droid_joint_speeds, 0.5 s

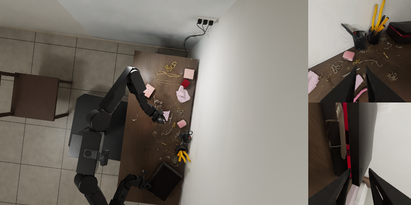R joints -57 52 114 -108 8 -36 73, 422 -272 88, 86 -25 -45, 41 -20 89, 42. L joints 59 -63 -100 110 70 23 5, 444 240 133, 79 -44 -42, -51 -86 -7, 21. Camera 283 426 2003, 3 -3 -100, 98 20 2

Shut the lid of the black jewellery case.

[0.06, 0.01, -0.05, -0.03, 0.05, 0.02, 0.03, 0.57, 0.00, 0.00, 0.00, 0.00, 0.00, 0.00, 0.00, 0.78]
